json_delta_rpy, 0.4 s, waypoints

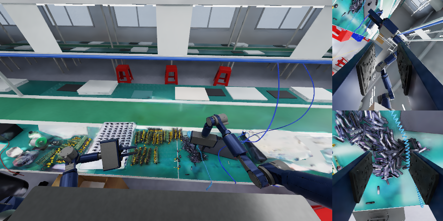R 544 -226 92, 6 -1 -100, -19 -98 -1, 45. L 442 180 234, 25 -97 -5, 63 13 77, 26. Base. Camera 111 0 829, 75 2 -66, 3 -100 1

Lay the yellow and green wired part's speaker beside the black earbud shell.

{"right": {"position": {"x": -82.9, "y": 126.3, "z": -40.4}, "rotation": {"roll": 0.6, "pitch": 2.9, "yaw": -9.4}, "grip": 0.53}, "left": {"rotation": {"roll": 0.0, "pitch": -0.1, "yaw": 0.0}, "grip": 0.29}}
